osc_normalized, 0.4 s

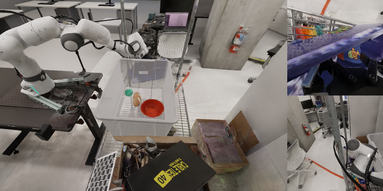R 800 371 84, 53 -4 -85, 83 22 51, 80. Camera 844 -593 720, -10 70 -71, 99 14 0

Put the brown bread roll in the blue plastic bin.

[-0.077, -0.047, 0.520, 0.005, -0.030, 0.004, -0.82]
